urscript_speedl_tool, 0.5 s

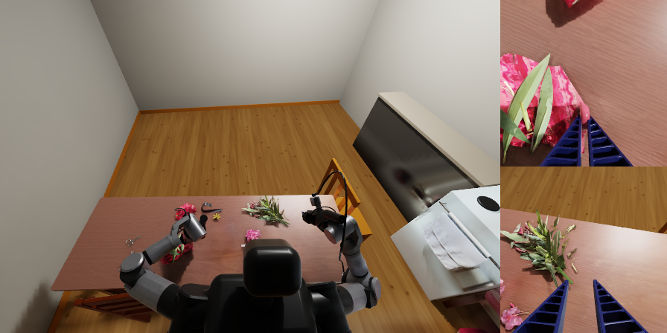R 321 951 537, -25 66 71, 96 6 28, 31. L -310 1141 451, -27 94 20, 86 15 49, 9. Camera 1168, 2 74 67, 100 -2 0

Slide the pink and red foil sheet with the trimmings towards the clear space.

speedl(in_tool([-0.013, -0.053, 0.014, 0.00, -0.18, 0.05]), a=5) # right
rq_move(187) # right
speedl(in_tool([-0.074, 0.071, -0.035, -0.18, 0.09, 0.55]), a=5) # left
rq_move(255) # left
